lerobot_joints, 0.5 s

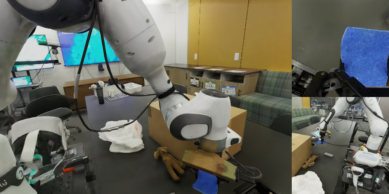R joints -19 41 6 -110 3 155 -53, 613 -136 146, 6 7 -100, -57 82 2, 65. Camera 279 -438 607, 35 89 -30, 92 -38 -7
{"j1.pos": -19.2, "j2.pos": 41.5, "j3.pos": 5.8, "j4.pos": -110.1, "j5.pos": 3.0, "j6.pos": 155.1, "j7.pos": -52.6, "grip.pos": 77}

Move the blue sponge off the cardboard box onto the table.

{"j1.pos": -21.0, "j2.pos": 59.3, "j3.pos": 6.8, "j4.pos": -99.0, "j5.pos": 1.4, "j6.pos": 162.6, "j7.pos": -60.4, "grip.pos": 29}
